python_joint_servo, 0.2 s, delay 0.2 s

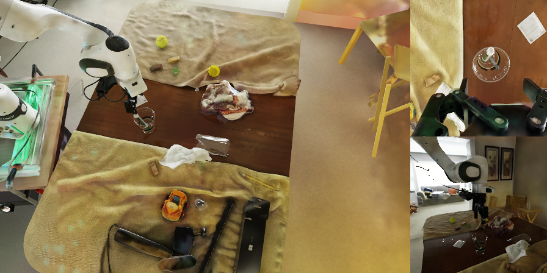R joints -11 10 6 -123 -2 132 12, 556 -46 219, -1 0 -100, 23 97 0, 89. Camera 785 -743 1252, 3 46 -89, 100 -7 0
arm.servo_j([-0.190, 0.178, 0.107, -2.147, -0.043, 2.304, 0.202])
arm.gripper.move(0.089)

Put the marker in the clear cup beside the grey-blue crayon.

arm.servo_j([-0.181, 0.157, 0.096, -2.170, -0.039, 2.313, 0.206])
arm.gripper.move(0.088)
